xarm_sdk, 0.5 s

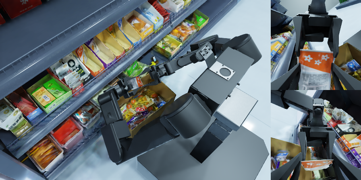R 336 44 559, 38 92 -13, 78 -23 59, 56. L 359 58 535, -21 -97 -11, -80 23 -55, 56. Camera -86 559 1455, 38 -42 -83, -74 -67 0
right.set_servo_cartesian([336.1, 44.5, 559.3, 102.6, -53.1, 147.6])
right.set_gripper_position(480)
left.set_servo_cartesian([358.7, 57.8, 535.0, -101.4, -55.6, 177.4])
left.set_gripper_position(479)

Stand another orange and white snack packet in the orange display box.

right.set_servo_cartesian([336.1, 44.5, 559.3, 102.6, -52.9, 147.6])
right.set_gripper_position(441)
left.set_servo_cartesian([358.7, 57.8, 535.0, -101.3, -55.6, 177.3])
left.set_gripper_position(677)
